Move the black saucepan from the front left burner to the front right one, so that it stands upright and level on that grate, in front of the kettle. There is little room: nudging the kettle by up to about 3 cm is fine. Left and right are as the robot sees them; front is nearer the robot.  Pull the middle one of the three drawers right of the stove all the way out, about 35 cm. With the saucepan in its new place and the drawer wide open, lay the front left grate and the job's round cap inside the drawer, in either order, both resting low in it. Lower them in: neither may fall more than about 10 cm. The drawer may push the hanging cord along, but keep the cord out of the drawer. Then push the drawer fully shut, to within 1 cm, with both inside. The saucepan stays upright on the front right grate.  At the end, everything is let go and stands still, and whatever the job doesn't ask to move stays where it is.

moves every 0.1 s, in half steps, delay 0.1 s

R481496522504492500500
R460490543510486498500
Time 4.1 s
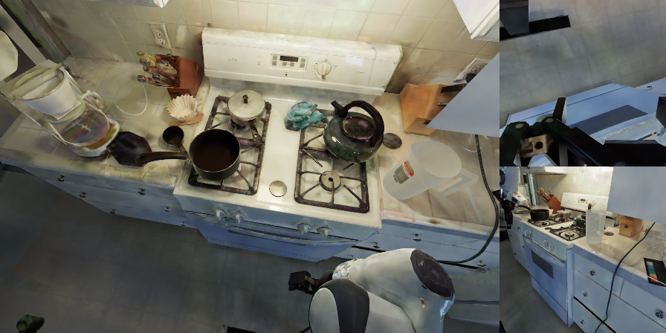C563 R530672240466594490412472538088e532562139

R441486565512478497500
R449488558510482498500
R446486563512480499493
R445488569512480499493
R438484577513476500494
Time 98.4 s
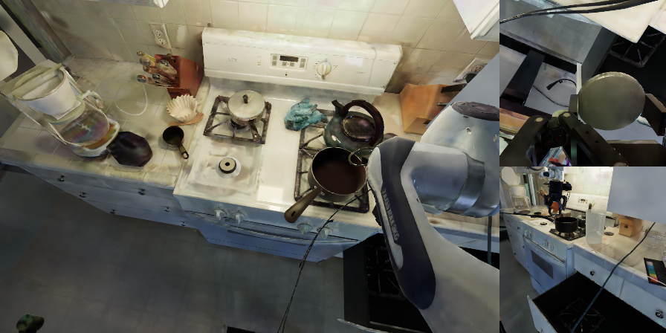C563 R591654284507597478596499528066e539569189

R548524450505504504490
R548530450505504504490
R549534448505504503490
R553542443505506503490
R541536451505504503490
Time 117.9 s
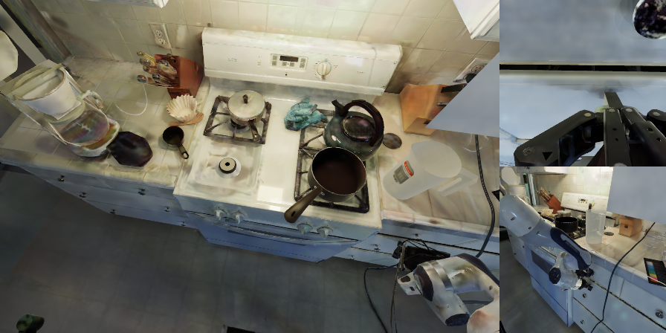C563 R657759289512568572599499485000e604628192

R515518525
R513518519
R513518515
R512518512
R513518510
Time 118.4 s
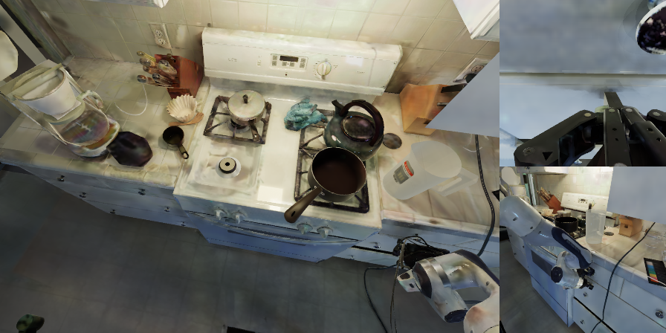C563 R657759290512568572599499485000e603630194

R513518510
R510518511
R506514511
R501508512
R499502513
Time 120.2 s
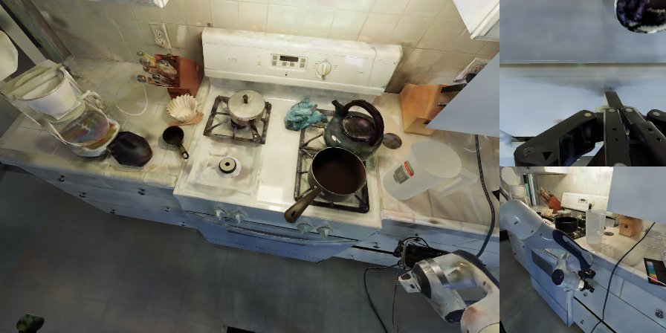C563 R660762288513569571599499483003e604630192

R474452404502498501510
R467432387502498501538
R458414372502496501537
R451400360501496503540
R450414384499496502540e479372431
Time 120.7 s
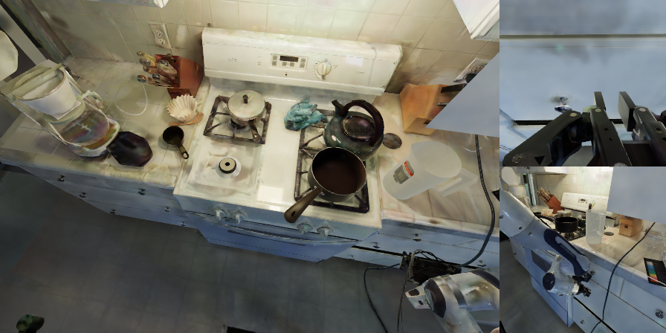C563 R660755273512568572599500483029e606621183

R447412378499496502540e468368432
R448434409498496499540
R451454431497498501540
R458470447498498499532
R464482459498498499523
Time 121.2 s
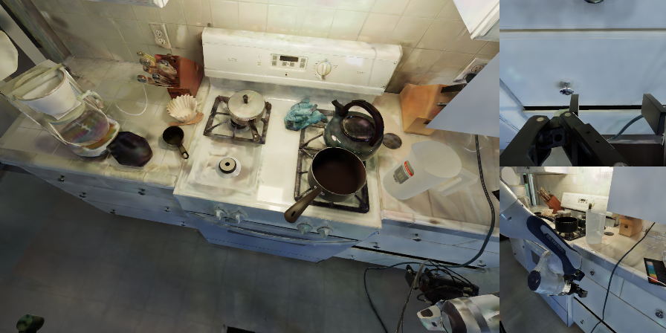C563 R658745263512568573599500484074e604608176

R469486463498498499514
R473488463500500500505
R476488467
R475492473
R477500483
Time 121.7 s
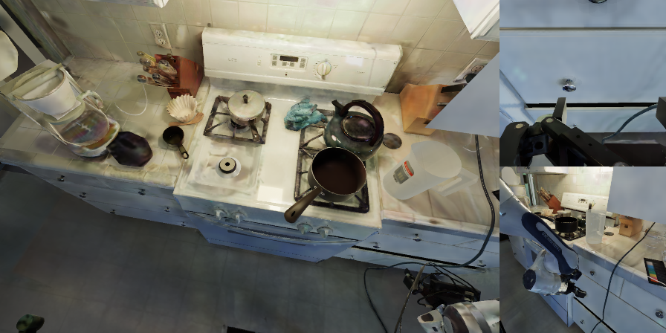C563 R656743259512567573599500484088e603605174

R481504493
R488506501
R495506506
R499504506
R504504506
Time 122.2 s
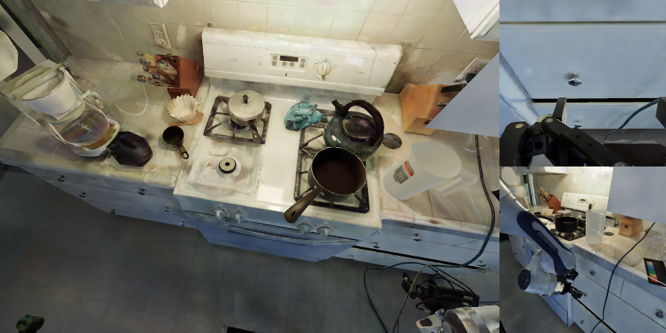C563 R653743257511568573599501484088e602603173

R504504506
R504504506
R504504506
R505504504
R505504503
R505504503
R504506500
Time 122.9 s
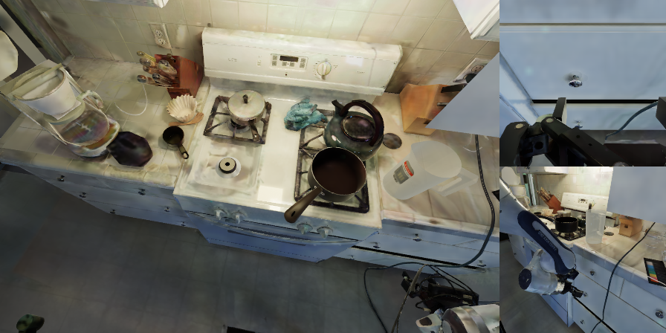C563 R653743258511568573599500485088e602603174

R502506501
R500506500
R500504500
hold
hold
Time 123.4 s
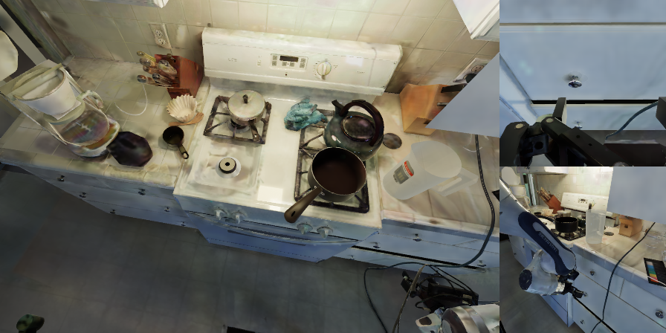C563 R654744258511568573599501484088e603604174

hold
hold
hold
hold
hold
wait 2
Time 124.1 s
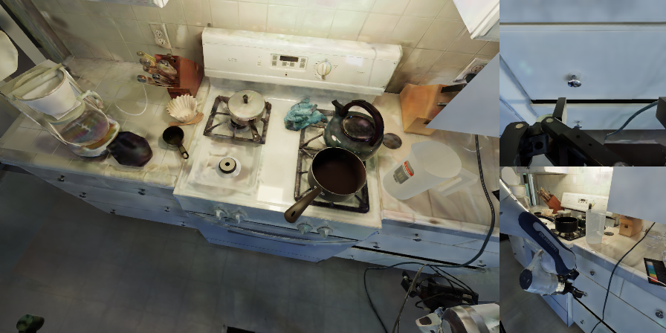C563 R654744258511568573599500484088e603604174

hold
hold
hold
hold
hold
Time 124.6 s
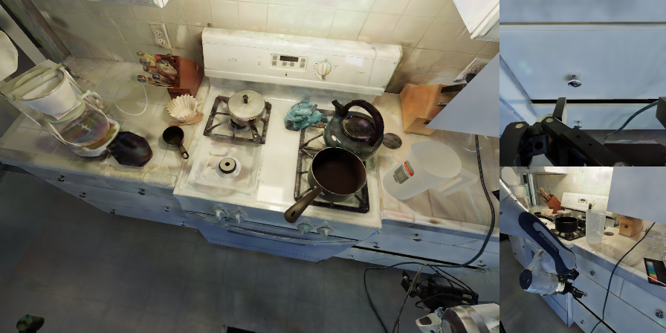C563 R654744258511568572599500484088e603604174

done
